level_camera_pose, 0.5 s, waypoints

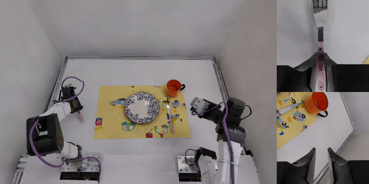R 299 725 370, -38 49 78, 46 -64 62, 23. L -383 920 447, -24 84 49, 89 -1 45, 11. Camera 965, -1 85 52, 100 1 0
R575681342462549578546436562023 L404730362476584549589499545011

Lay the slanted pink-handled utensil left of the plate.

L417725359480583552593499537000
